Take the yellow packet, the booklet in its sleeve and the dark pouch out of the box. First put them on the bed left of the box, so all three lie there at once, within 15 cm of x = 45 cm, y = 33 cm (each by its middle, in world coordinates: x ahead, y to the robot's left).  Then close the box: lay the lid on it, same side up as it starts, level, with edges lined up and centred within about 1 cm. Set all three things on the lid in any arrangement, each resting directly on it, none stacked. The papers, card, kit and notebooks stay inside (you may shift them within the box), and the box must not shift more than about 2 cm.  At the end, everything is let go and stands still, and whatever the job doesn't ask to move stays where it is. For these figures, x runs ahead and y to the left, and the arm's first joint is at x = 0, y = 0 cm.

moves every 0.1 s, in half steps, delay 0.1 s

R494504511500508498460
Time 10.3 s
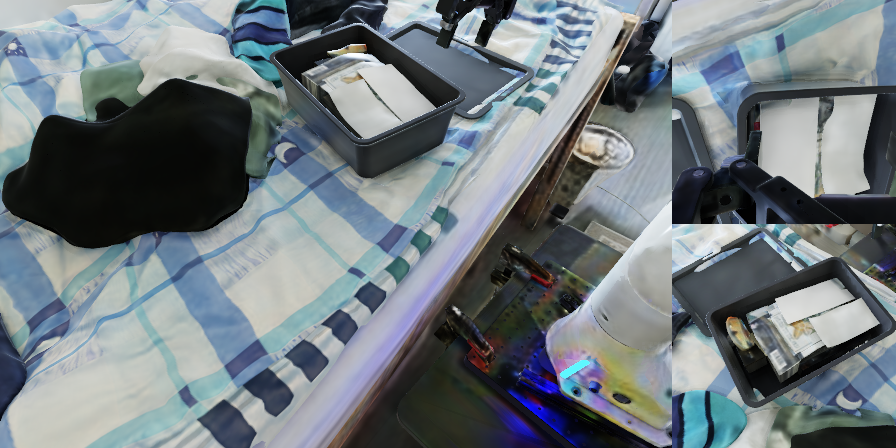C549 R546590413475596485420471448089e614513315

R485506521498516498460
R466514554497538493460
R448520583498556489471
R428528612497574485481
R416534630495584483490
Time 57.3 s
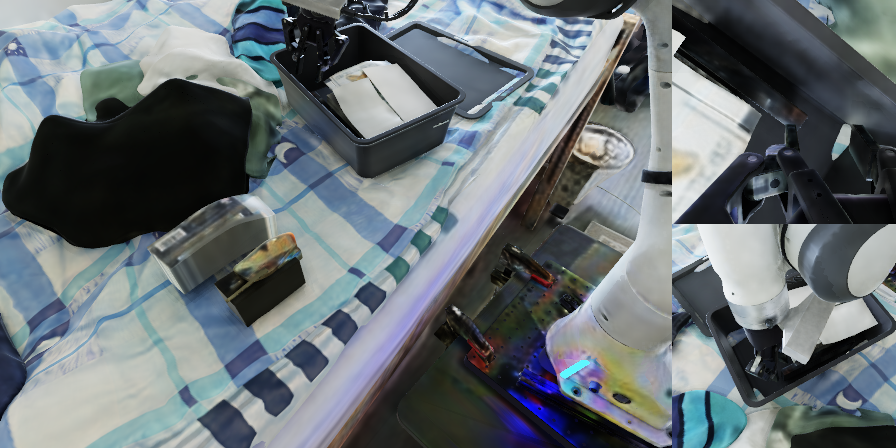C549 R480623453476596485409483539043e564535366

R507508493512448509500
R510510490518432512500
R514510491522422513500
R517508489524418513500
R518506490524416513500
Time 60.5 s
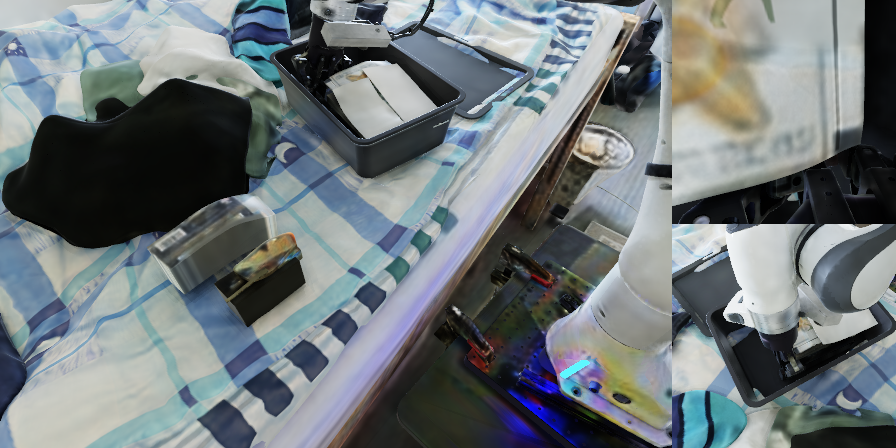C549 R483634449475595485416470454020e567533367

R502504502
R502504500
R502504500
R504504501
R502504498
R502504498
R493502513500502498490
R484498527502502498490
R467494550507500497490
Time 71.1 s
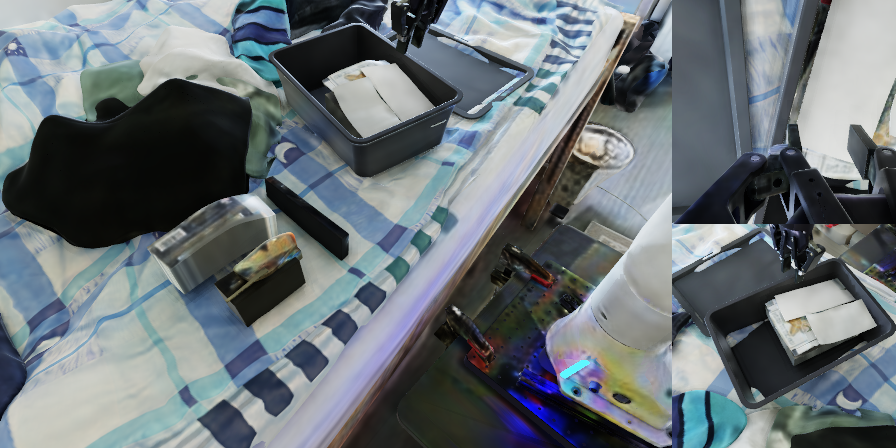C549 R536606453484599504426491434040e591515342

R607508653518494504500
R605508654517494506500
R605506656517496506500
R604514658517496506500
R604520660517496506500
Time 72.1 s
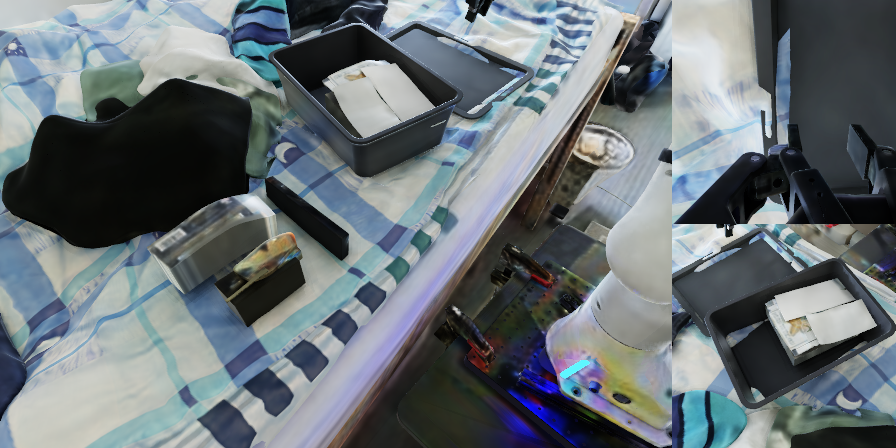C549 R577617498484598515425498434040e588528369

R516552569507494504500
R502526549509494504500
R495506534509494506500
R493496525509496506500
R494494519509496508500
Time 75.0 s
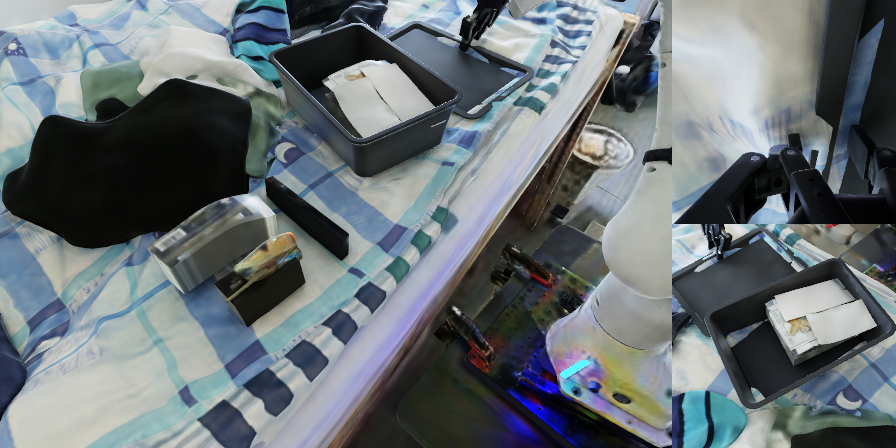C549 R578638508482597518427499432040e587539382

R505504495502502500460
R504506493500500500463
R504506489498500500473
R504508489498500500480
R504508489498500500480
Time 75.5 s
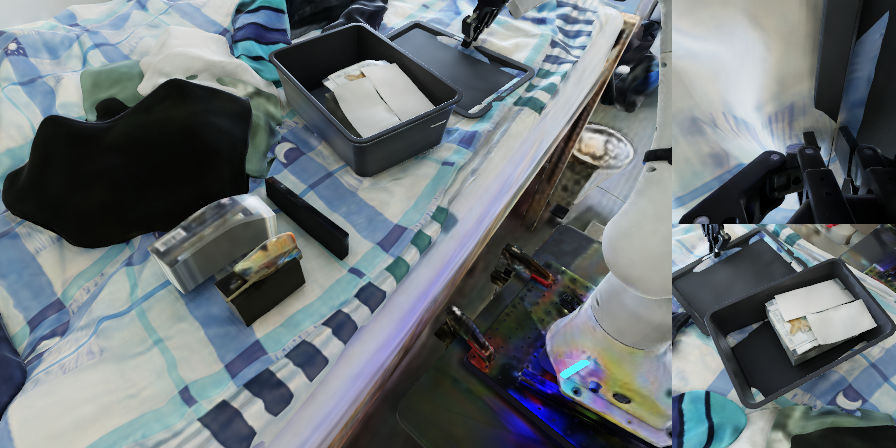C549 R578637509482596519426500432021e587539382

R502508488498500500480
R502508488
R502508488
R502508488
R502506488
R502508488
R502508488
R502508488
R502508488
R502508488
R502508488
R502508488
R502508488
R502500488493500505490
R503494486485500511490
R501482486477500522490
R500470488467498530490
R497458495464498535490
R494450507466498538490
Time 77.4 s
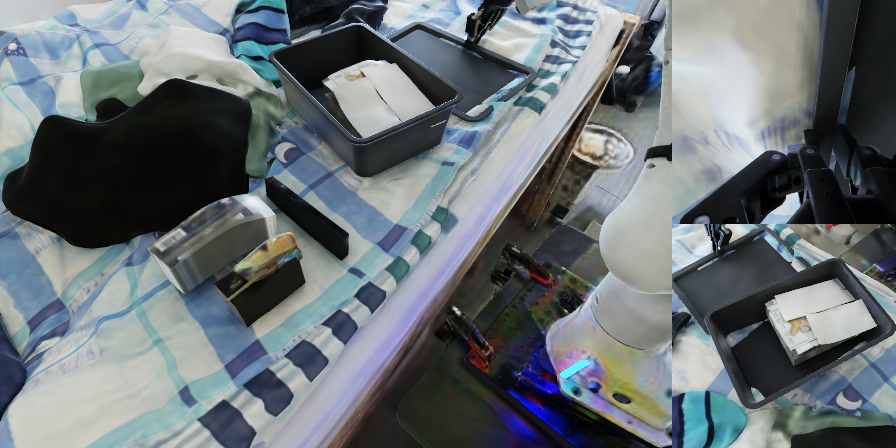C549 R579635506470595508427482434019e591542384

R497450514471498531490
R499450516477498524490
R516434522485498515490
R532414525490498508490
R542384513491500504490
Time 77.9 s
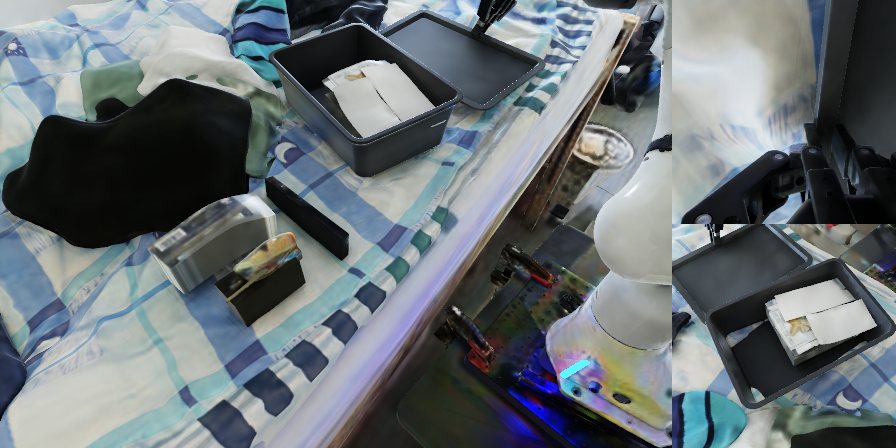C549 R583627508456590497432465436017e599548390

R546364497491502502490
R541362482492502500490
R533368470492502498490
R519394467493502496490
R511416466493504496490
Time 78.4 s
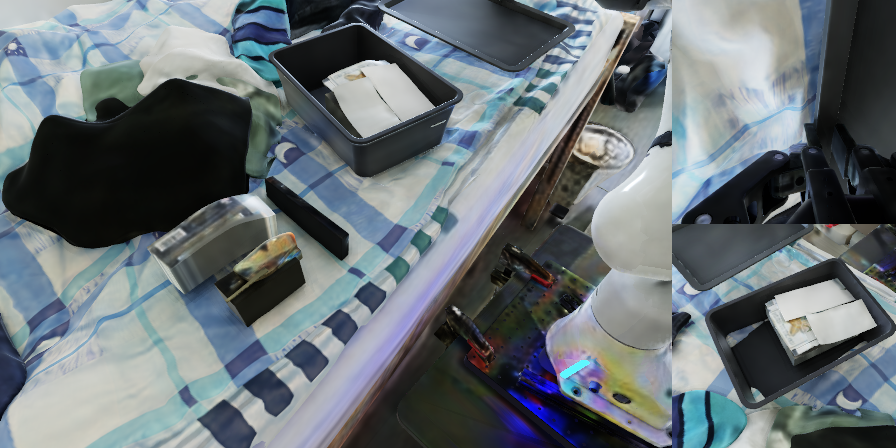C549 R592606507454589497434463435017e605549390

R502446470491504496490
R499468473491504496490
R499482477489504496490
R498486479489504496490
R500486480489504496490
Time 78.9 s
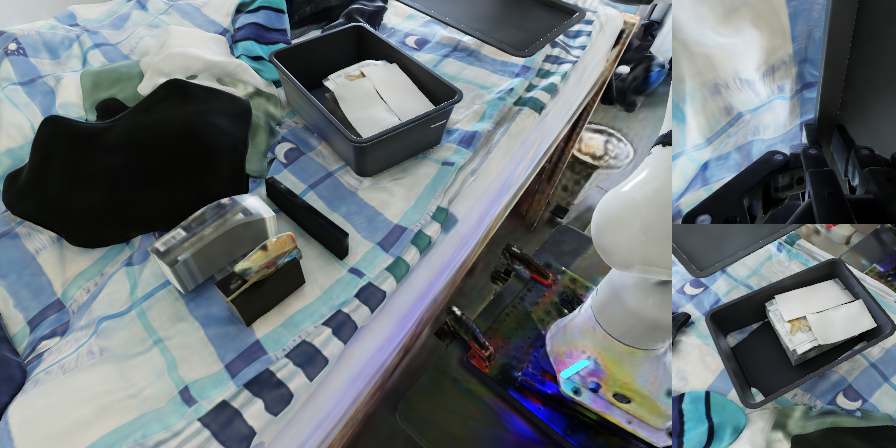C549 R592601506454589497434463435017e606547389

R500486482491504494490
R501488486493502494490
R502490490495502495490
R501494494
hold
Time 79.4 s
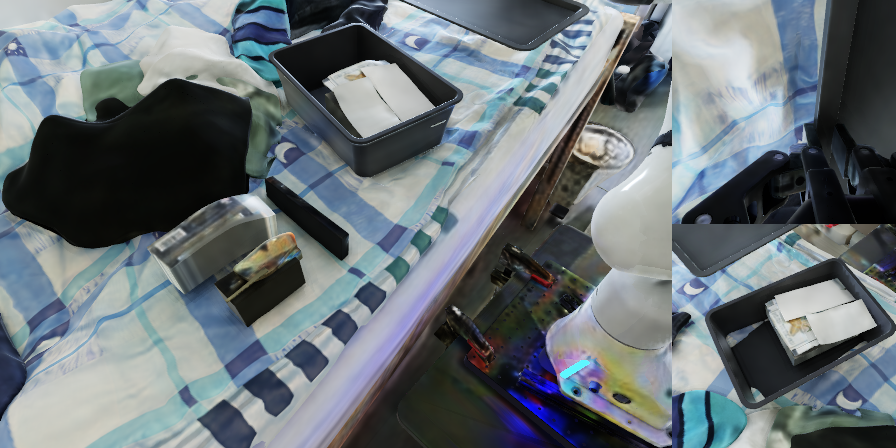C549 R592599504455589494432461438017e606547389

hold
R500504502
R498504502
R500504502
R500504502
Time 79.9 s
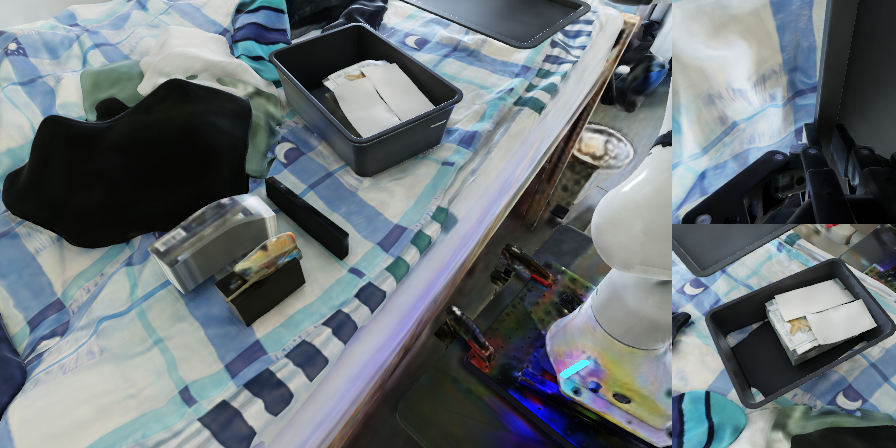C549 R592598504456589494432462438017e605547389

R500504502
R502504502
hold
hold
hold
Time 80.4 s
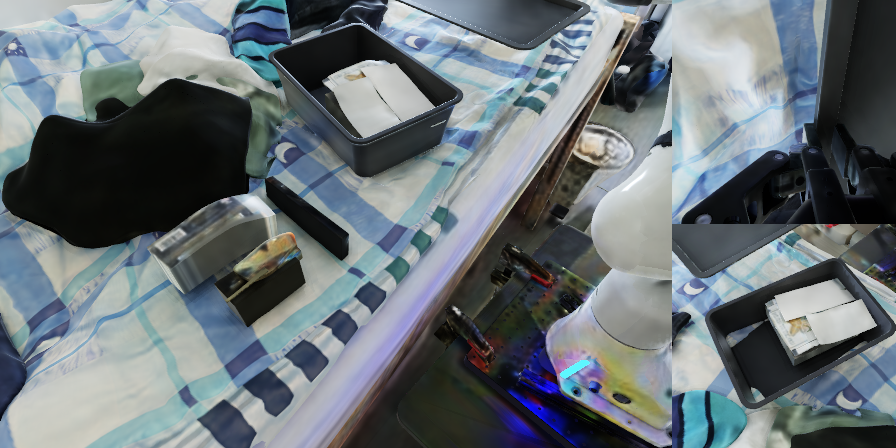C549 R592599504456589493432462438017e605547389

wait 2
R485498493
R473500484502502500490
R435502458502506500490
R404502431500510500490
R372500398500514500490
R355500372498516500490
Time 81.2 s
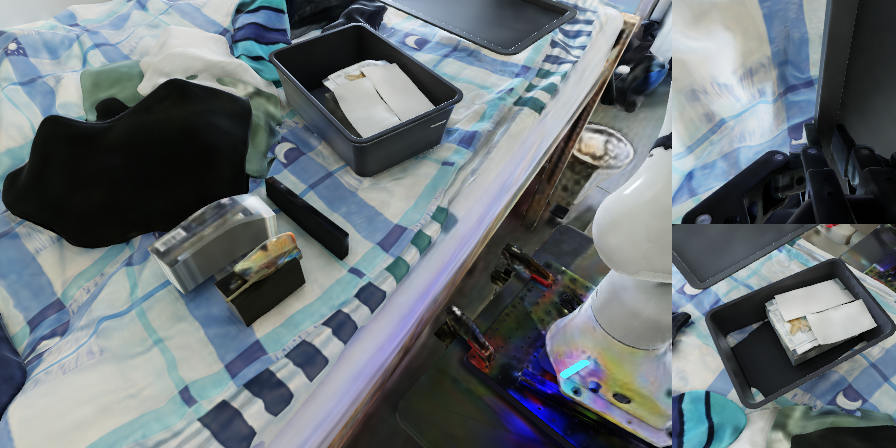C549 R584600502456590495430463439017e601542385

R348502354498518500490
R351506343498518500490
R355510341498518500490
R357512342498518500490
R371516353500518500490
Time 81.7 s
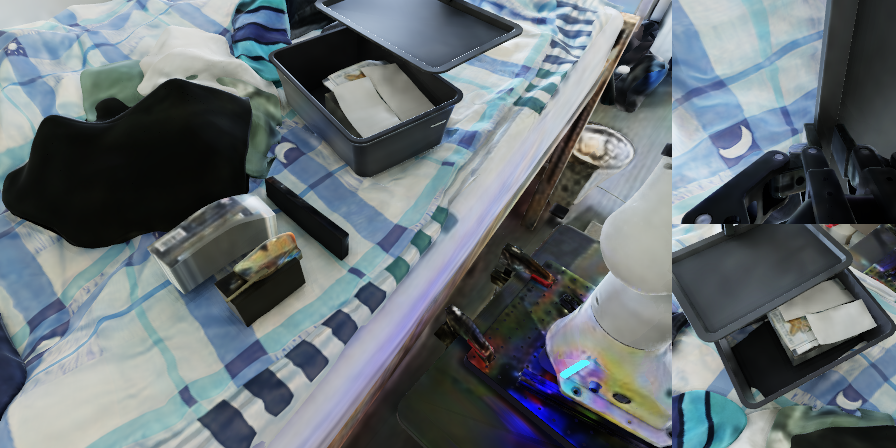C549 R551600482456590498424462447017e591525365

R383518366500516500490
R409528385500512500490
R432536402502510498490
R458538424502508498490
R475536442502506498490
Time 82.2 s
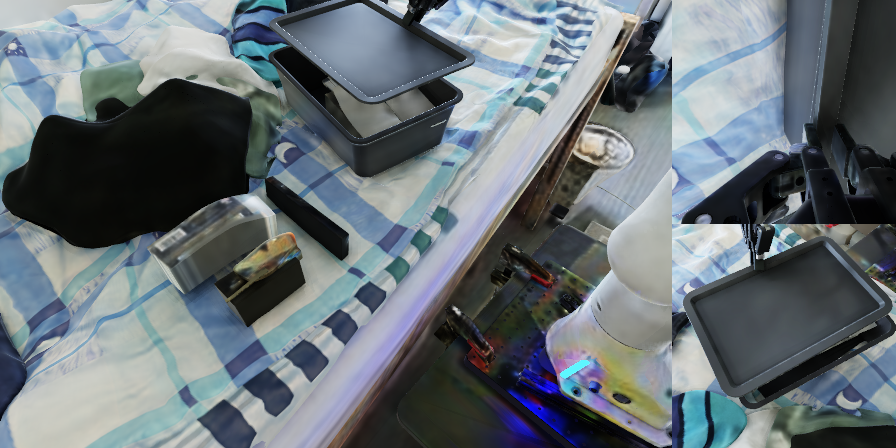C549 R533604467456590500422461451017e590518352

R490524457
R498510469
R501502478
R500496480
R498496481
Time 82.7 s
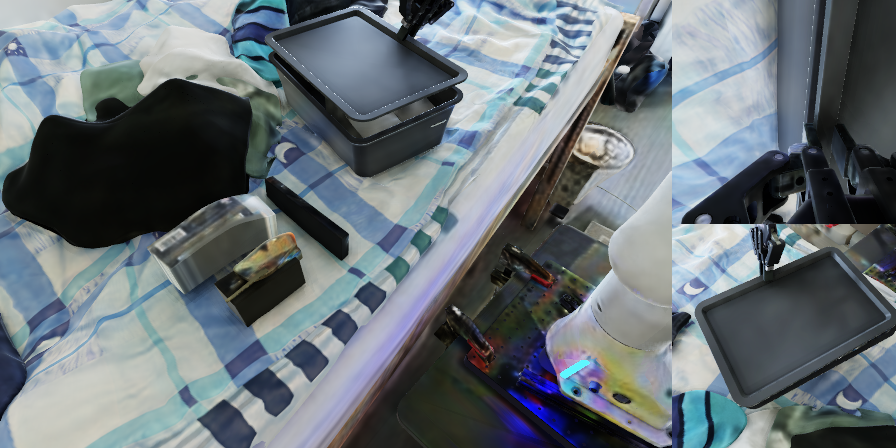C549 R531608463456590500421462452017e590517350

R498496481
R498498481
R499498485
R502500490
hold
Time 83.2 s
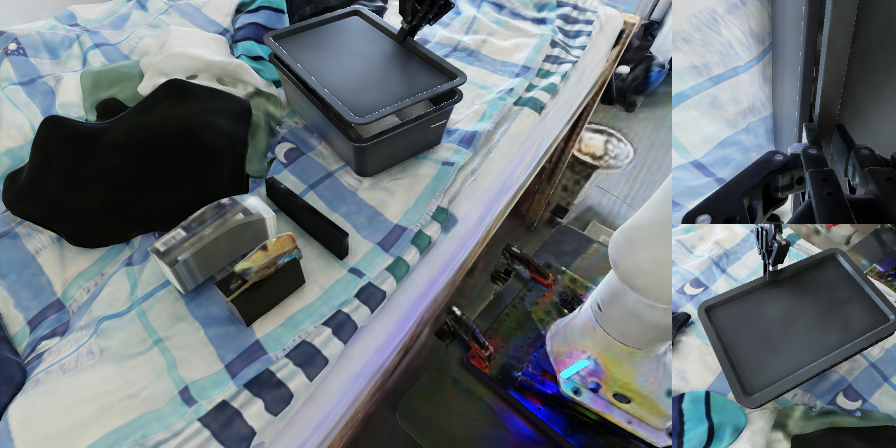C549 R530607460456590502420462453017e591516347

R504502503
R501502506
R501502506
R501502506
R501502506
R499502506
R499502506
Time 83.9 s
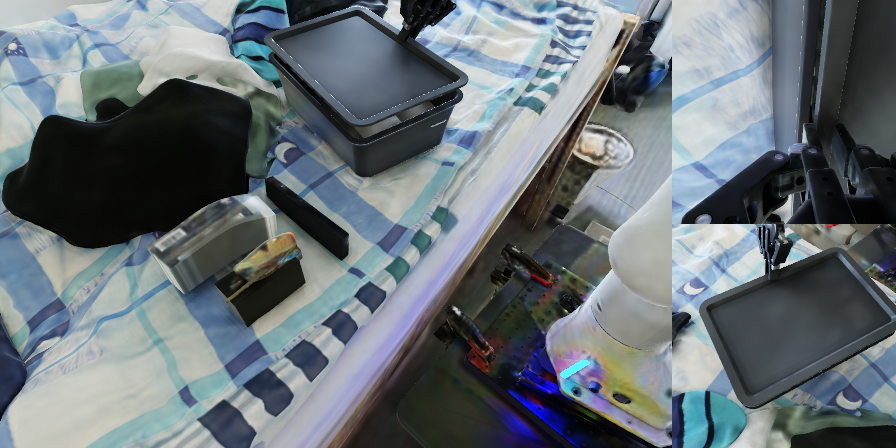C549 R531607460456590502420462453017e591516347

R497502505
R497502505
R497500505
R497500505
R499498504
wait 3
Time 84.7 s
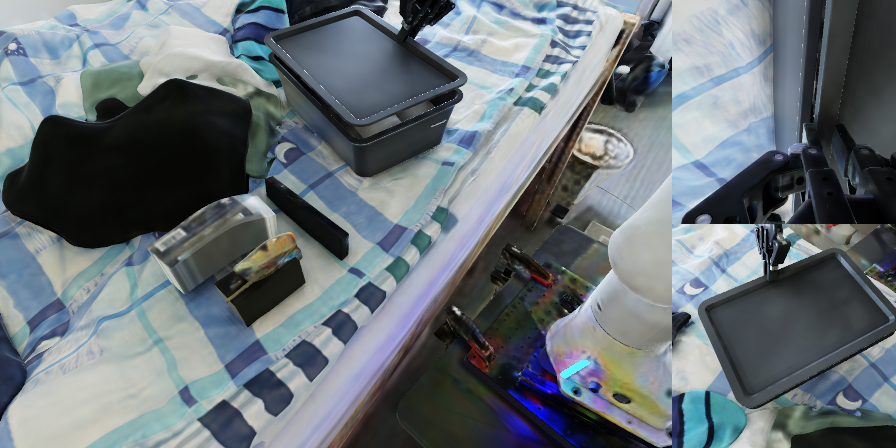C549 R530607461456590502420462453017e591516347

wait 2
R501508496
R503518495498500502490
R503526495
R504532493
R502532492
R499530494
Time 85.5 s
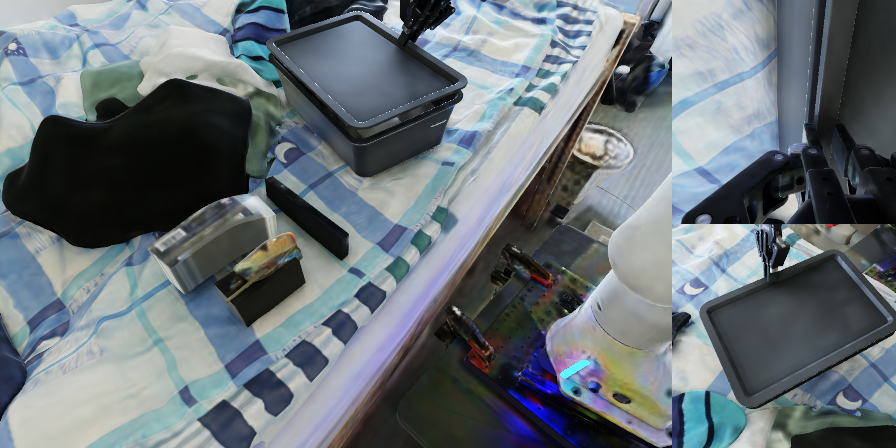C549 R531611460457590501420462454017e590517349

R499520496
R497512495503498507490
R497510495503498507490
R497510493503498507490
R499508494503498505490
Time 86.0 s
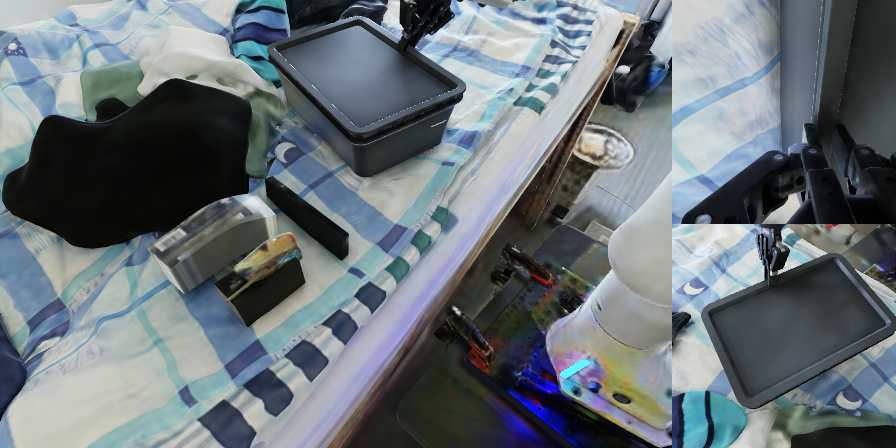C549 R531612460457590500420462454017e590517349

R499508494503498505490
R499508494
R499504494
R501502494
R502500492
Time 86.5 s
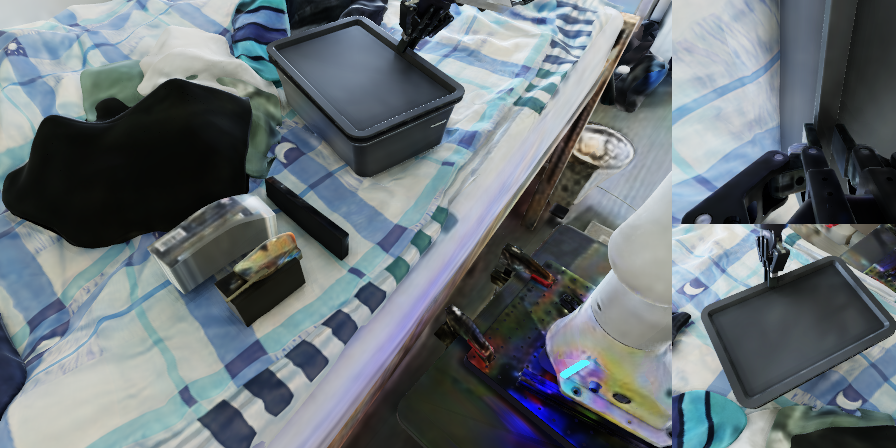C549 R531613461455589501421461453017e590517349

R501500494
R501500494
R501500494
hold
hold
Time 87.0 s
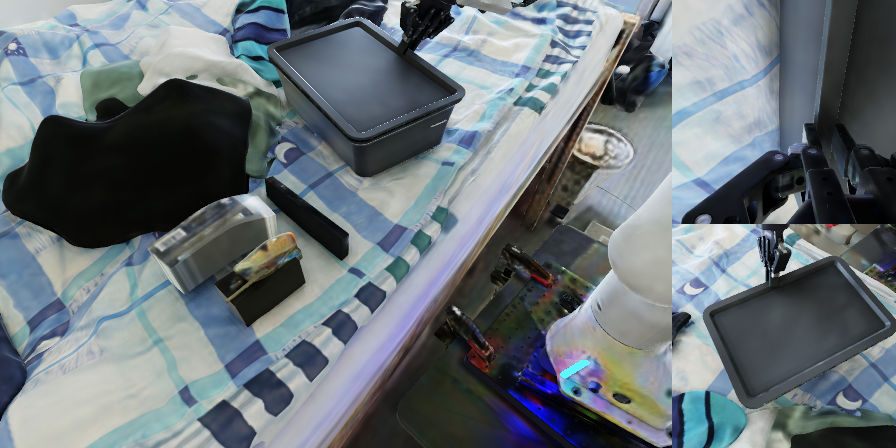C549 R531614460455589501421461453017e590517349

hold
hold
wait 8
R500498502500500500520
R500498502500500500520
R500498502500500500520
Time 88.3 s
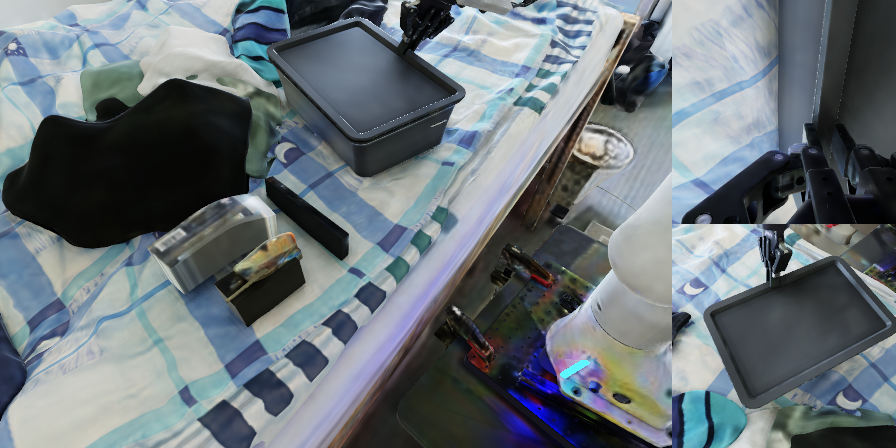C549 R531613459455589501421461453026e590517349

R502500502500500500511
hold
R502504502
R502504502
R502504502
R502504502
R502504502
R502504502
R502504502
R508490502
R514474501
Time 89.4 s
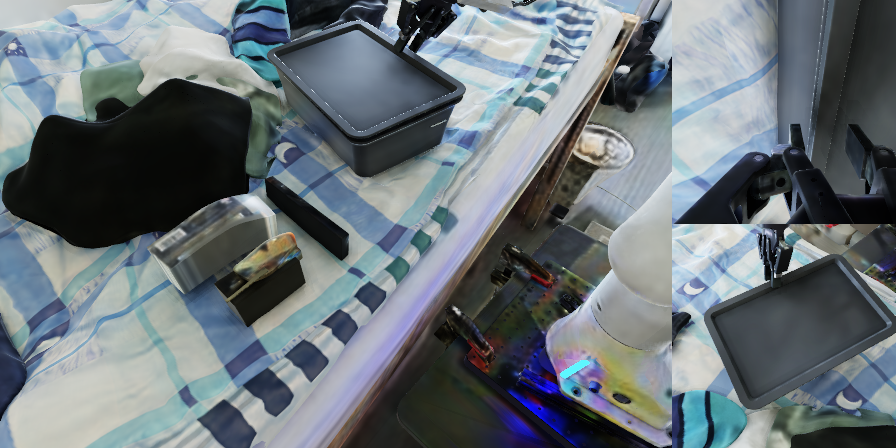C549 R531613460455589501421461453037e591516348

R518452491500498498500
R519430477499498496500
R494434442498494489500
R468446410497494485500
R434468372498492479500
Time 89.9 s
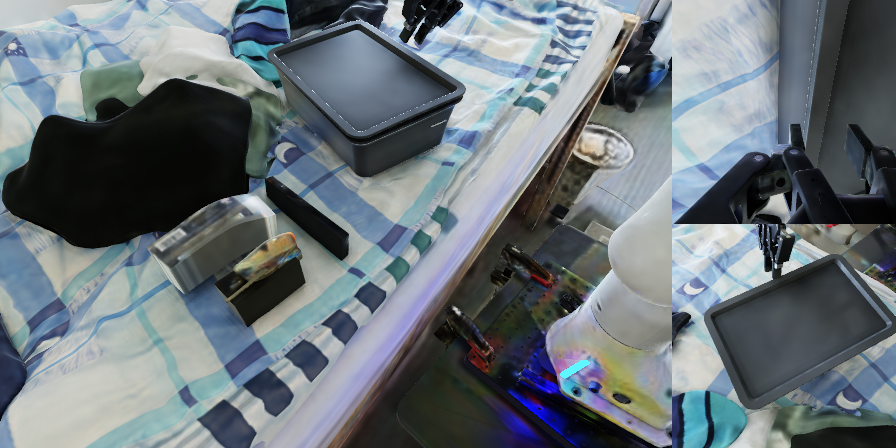C549 R532606457458591502421464450037e592515344

R412488345499490475500
R403498329499490473500
R405500329501492474500
R410500334504494472500
R414500341506494473500
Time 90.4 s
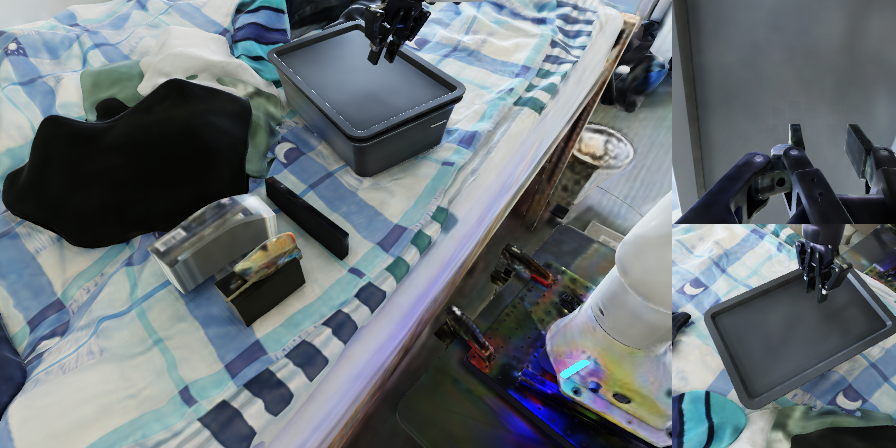C549 R512605429473596497422476443037e593513333

R416500344506494473500
R417500346506492473500
R417500346504492472500
R419500348502494470500
R417508356502496472500
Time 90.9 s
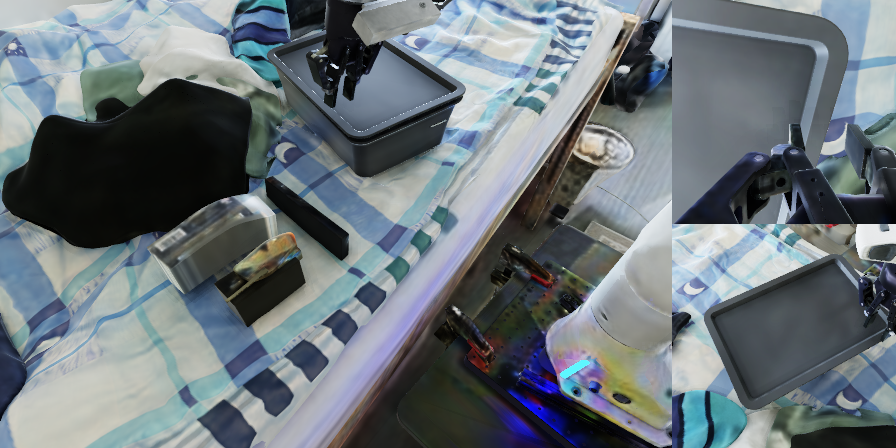C549 R493607399488599498424490435037e591512327

R413514370503496476500
R419528398502500482500
R427540420501502486500
R445538450500504490500
R459532471499504494500
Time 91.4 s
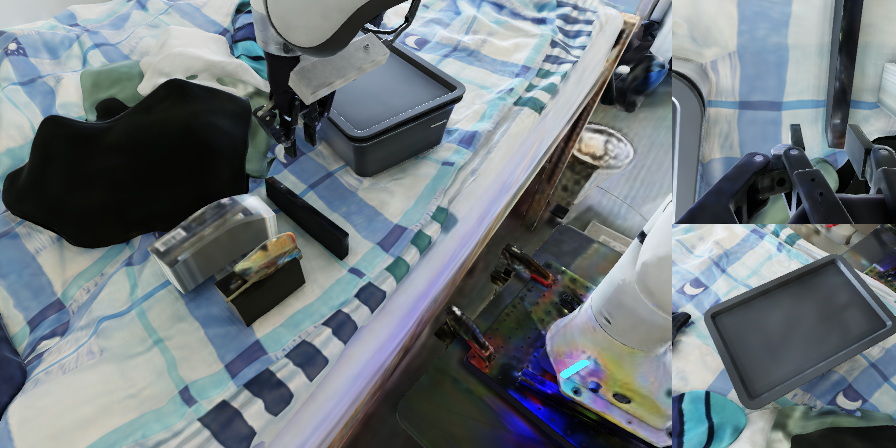C549 R480612377498600500427498432037e586513327

R471516490499506496500
R481504502500506498500
R487496505502506498500
R489494504502506498500
R491492502502506498500
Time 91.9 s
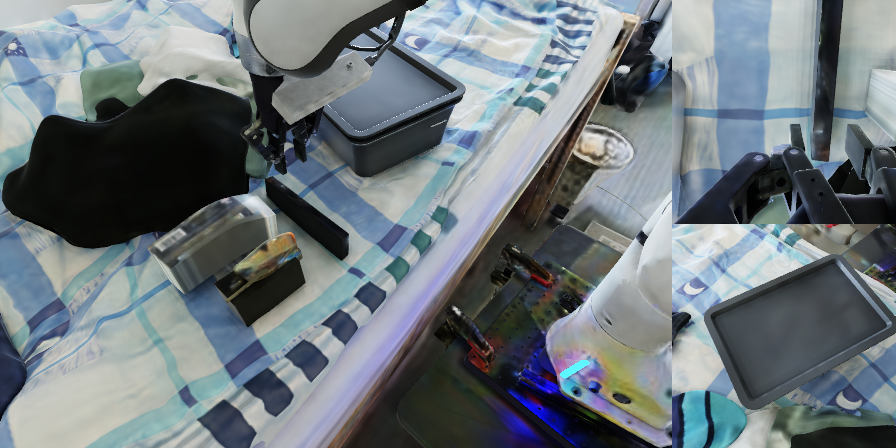C549 R477615376499600498427498432037e582514329

R491494502
R494496501
hold
hold
hold
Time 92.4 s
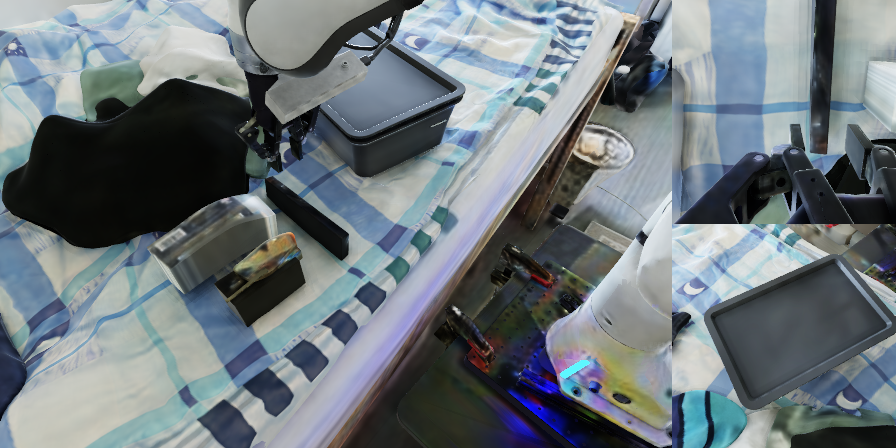C549 R476614376499600499425499434037e582514329

R504498501
R504498501
R504498501
hold
hold
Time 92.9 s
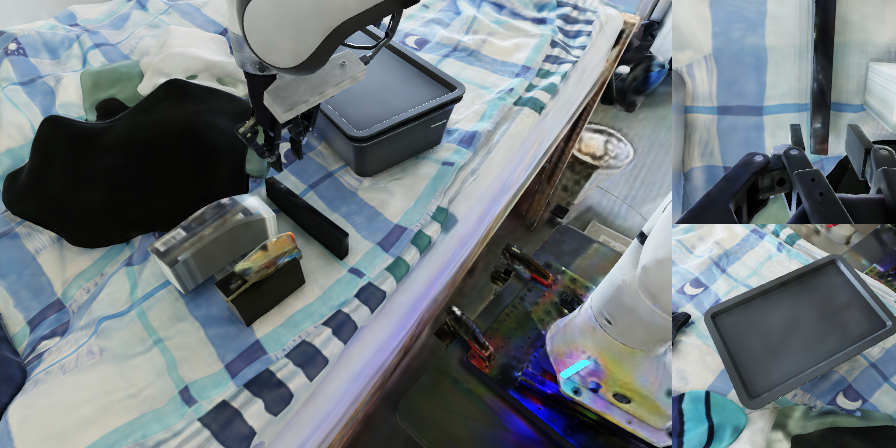C549 R476614376500600499425500434037e581514330

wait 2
R506510491500498500500
R510522484
R519546467502494500500
R526568452502492502500
R523576456502494502500
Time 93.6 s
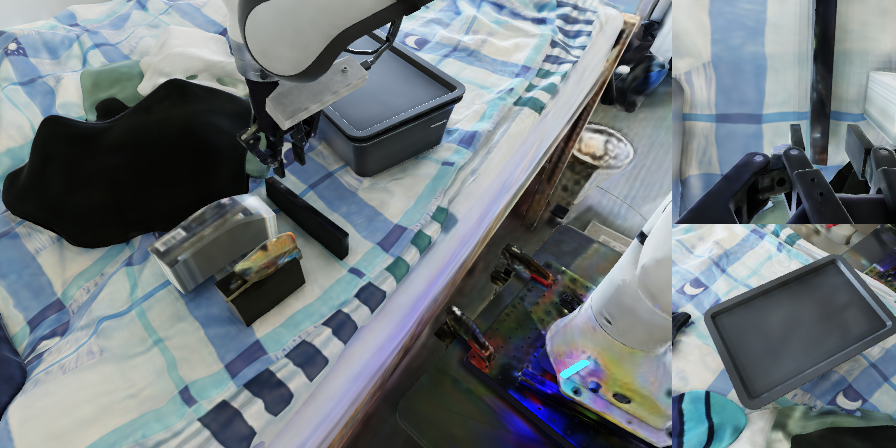C549 R477618373502600498426500433037e581514329

R520572463503494505500
R513564476503498505500
R507558487503498507500
R501552494503500507500
R498548498503500507500
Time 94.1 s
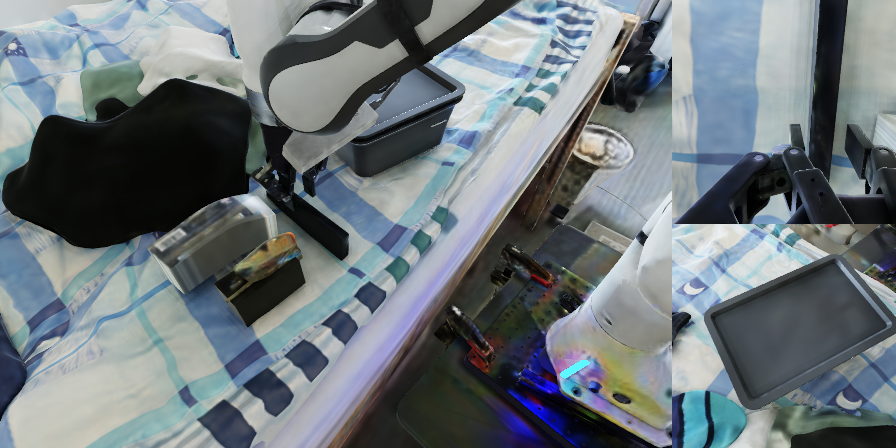C549 R480629368502600498428500431037e581514329

R496536499
R496522499
R496512499
R496508499
R496506499503502505464
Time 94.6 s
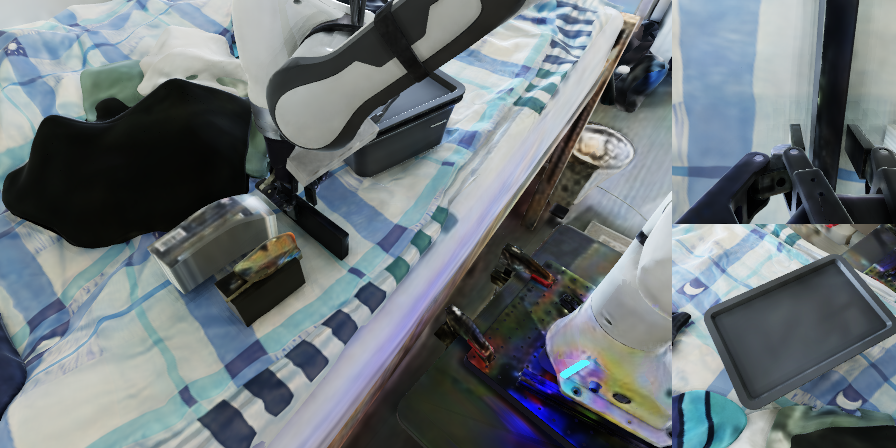C549 R480633368502600498428500431037e579515330

R498506500503502505464
R500506498504500503467
R502504498502500502477
R502504498502500502485
R502504498500500500485
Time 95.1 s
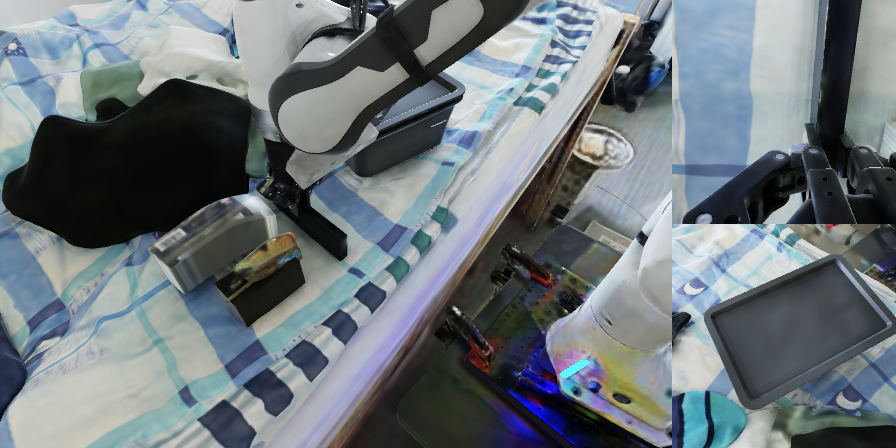C549 R480633368500600499428500431016e579515330

R502504498500500500485
R502504498
R502504498
R502504498
R502504498
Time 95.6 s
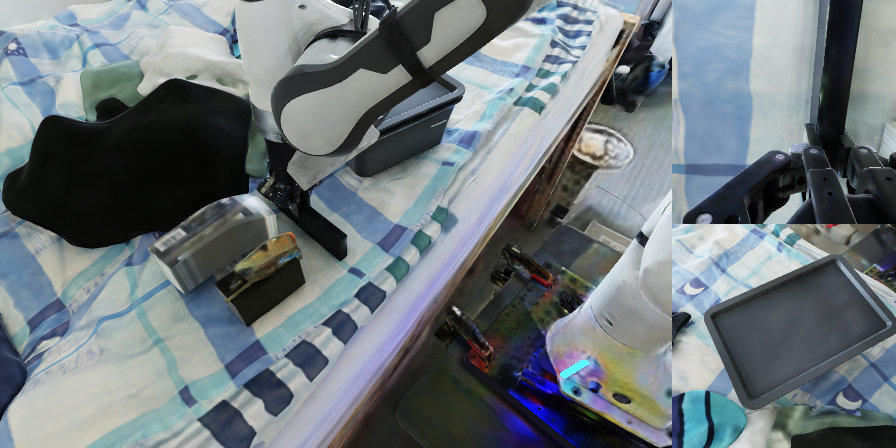C549 R480633368499600500428499431016e580514329

R502504498
R502504498
R504504499
R504504499
R504504499
R504502499
R504502499
R504502499
R504486501
R506468501
R507420504
R509372504
R510322512
R511292517
R524308550498500502490
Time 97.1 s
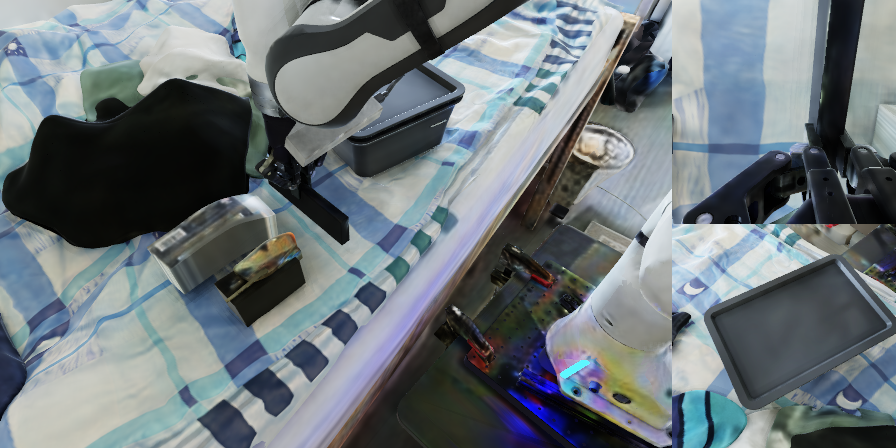C549 R481617371501600502426501433015e585513326

R535338579496502501490
R549396620494504501490
R554442652492504500490
R557472671492504500490
R555486679492504498490
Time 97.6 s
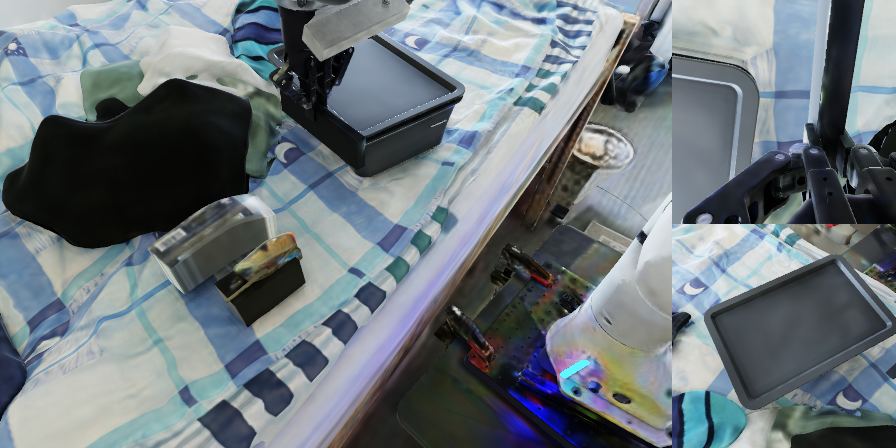C549 R491598392499600503422501438016e591512325

R551488680492504498490
R548488682495504497490
R548486685495504497490
R549484688495504497490
R549482688495504497490
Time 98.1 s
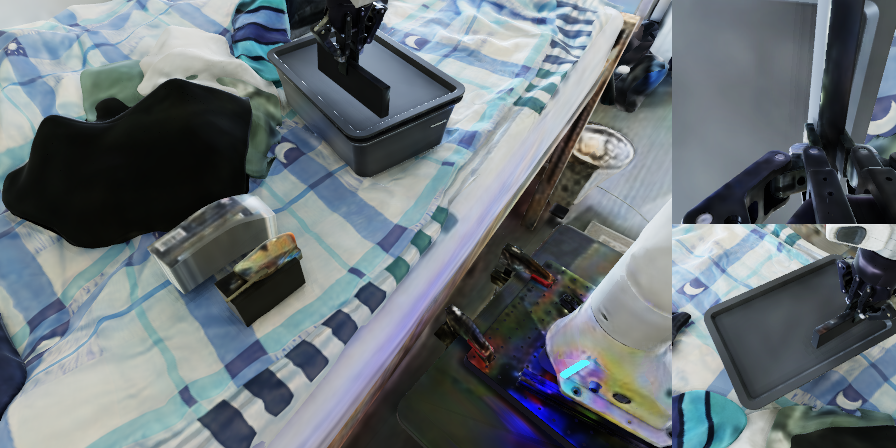C549 R504599425499600501417500444016e586515337

R551484690496504497490
R547484679496504497490
R541484668496502497490
R529498635495500497490
R519510608
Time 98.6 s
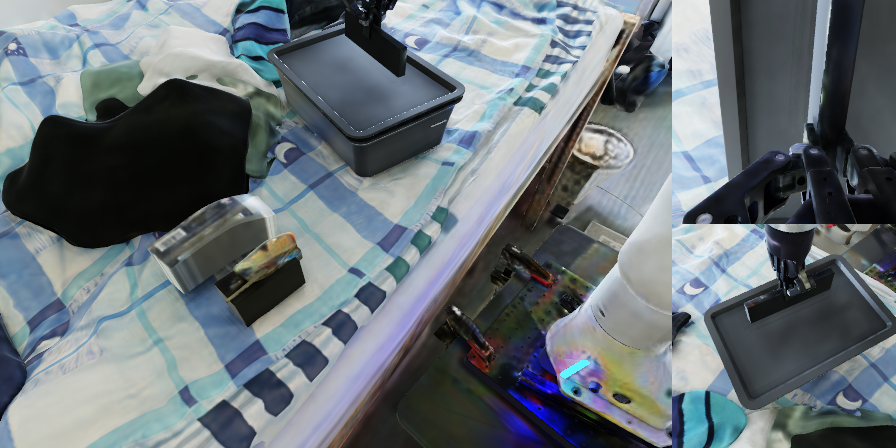C549 R515600455499600502413500450016e580520352

R505528566494496499490
R496538538496494501490
R492534519496494501490
R491524514497494504490
R491508512499494504490
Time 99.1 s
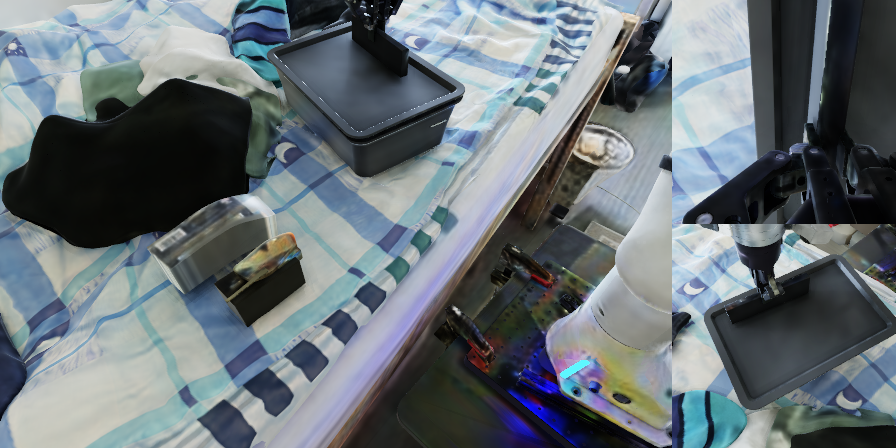C549 R516609463502600499413501451015e577525360

R494496511499494504490
R494494509499494504490
R494494509499494504490
R494494509499494504490
R494494509499494504490
R494494509499494504490
R494494509
R494494507
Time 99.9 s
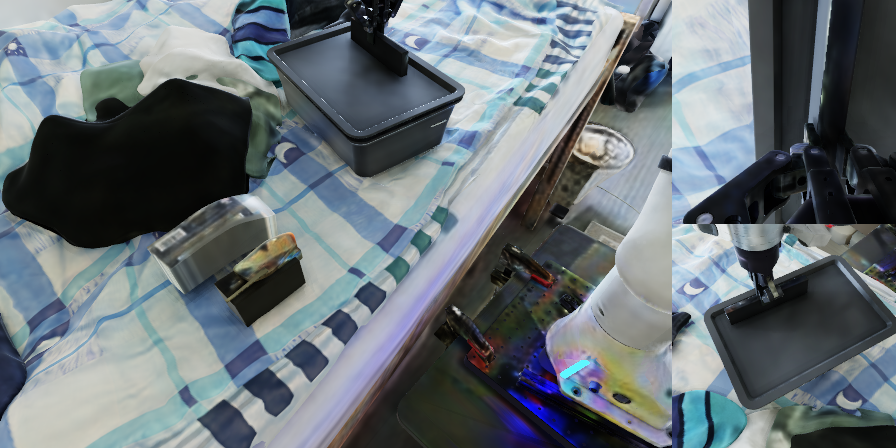C549 R516609463501600500414501449015e576525360

R495496505
R496496501
R496498497
R497498495
R499500496
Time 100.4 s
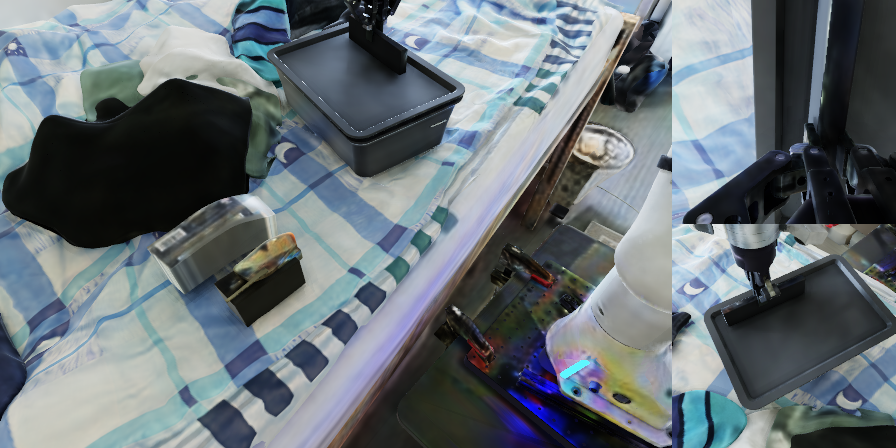C549 R515608464500600500414499449015e576526361

R501500496
R503500496
R503500496
R503500496
R503500496
R503500496
R503500496
R503500496
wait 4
R502498500500500500523
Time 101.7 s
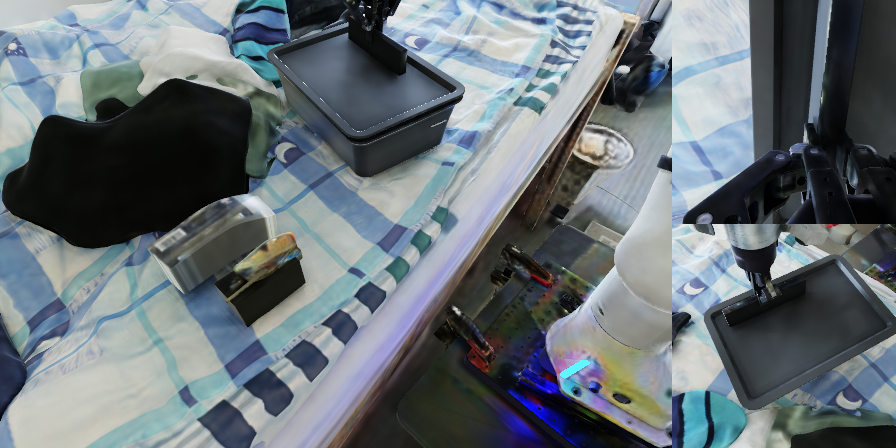C549 R515608464500600499414499449015e576526361

R500498500500500500523
R500498500500500500523
R500498500500500500514
R500498500500500500505
hold
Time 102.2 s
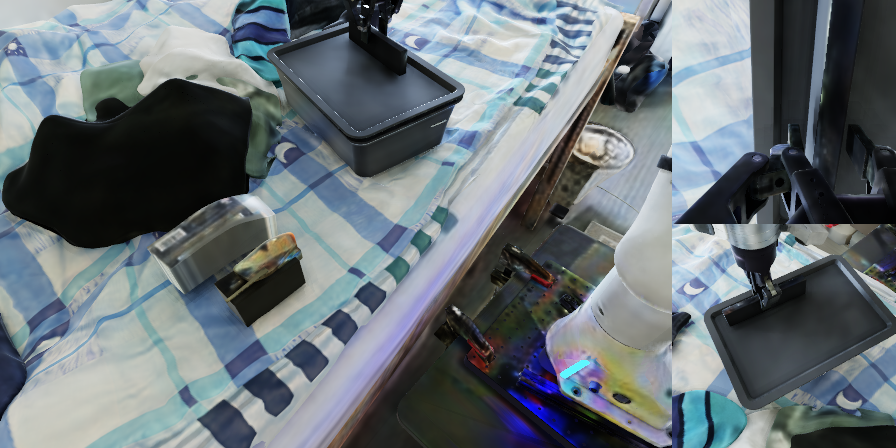C549 R515608464500600499414499449038e576526361

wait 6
R500482500
R500466500
R498438489500504500534
R494418480502506500534
R480432441502518500531
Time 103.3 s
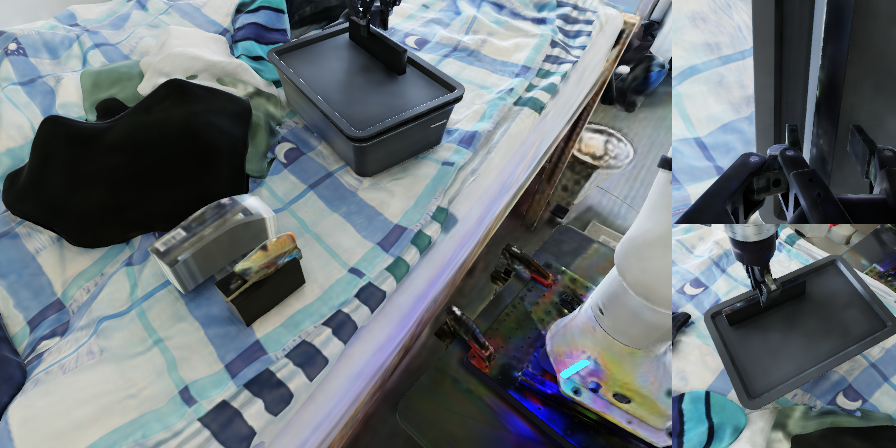C549 R515602463500600499414499449051e577525359

R464456405502530500522
R449488361500542500512
R443512329500548498500
R445524311500554498500
R450526308504556499500
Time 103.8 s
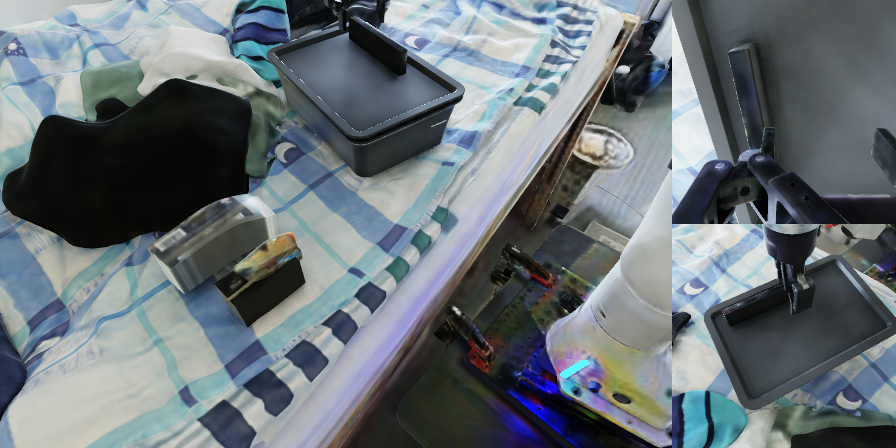C549 R505596441500600497404499472072e579519349

R455526311506558499500
R458526316508558502500
R460526320508558502500
R457528322508558502500
R455528321508558502500
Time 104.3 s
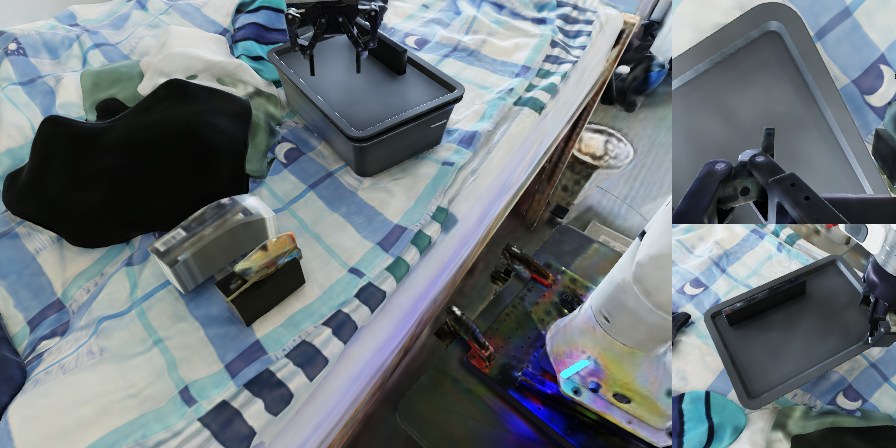C549 R494599406501600497400502507072e584514334

R453528323507558504500
R449526324507560504500
R448526326505560505500
R446524327505560505500
R445524329505560505500
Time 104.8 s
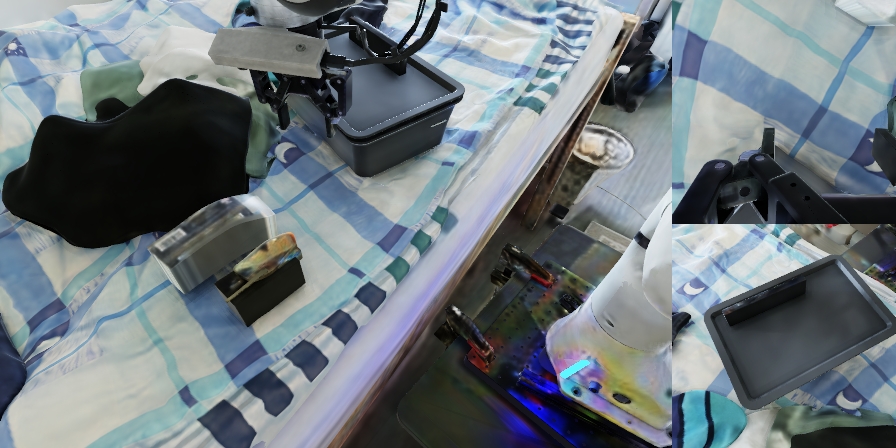C549 R483603372502600498409503542072e588512325

R445524333505558505500
R444524335503558505500
R450522357503550505500
R454522378501544506500
R461520414501534506500
